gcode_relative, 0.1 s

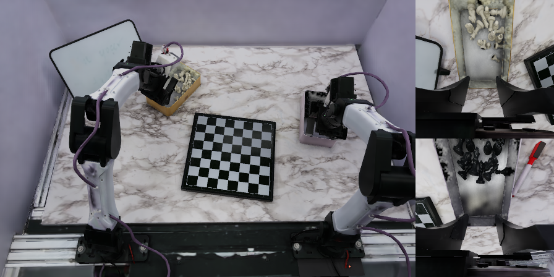R 344 -338 45, 39 -7 -92, -20 -98 -1, 70. L 498 192 56, 45 -35 -83, -62 -79 0, 69. Camera -169 45 953, 48 -1 -88, -2 -100 1

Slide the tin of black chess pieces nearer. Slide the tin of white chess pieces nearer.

T1 G91 G1 X-7.5 Y1.9 Z-0.2 A0.2 B1.0 C0.6 S70.4
T2 G91 G1 X-5.4 Y1.3 Z-0.6 A0.2 B0.5 C0.4 S70.3
